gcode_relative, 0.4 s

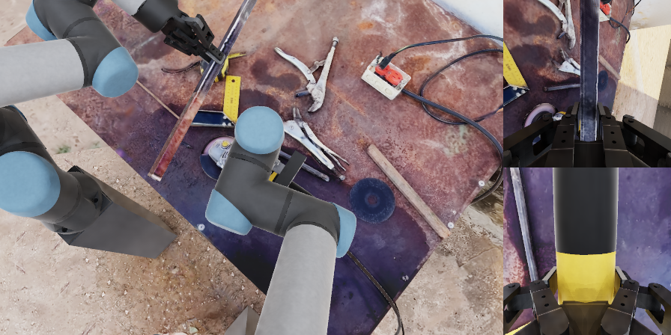R 343 -6 81, 1 0 -100, -99 -16 -1, 60. L 422 191 263, 24 -73 -64, 20 -61 77, 19. Camera 175 -143 909, 20 18 -96, 68 -73 0

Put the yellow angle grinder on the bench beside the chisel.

T1 G91 G1 X0.3 Y0.3 Z-14.1 A0.0 B0.0 C0.0 S50.2
T2 G91 G1 X0.0 Y0.0 Z0.0 A0.0 B0.0 C0.0 S0.2
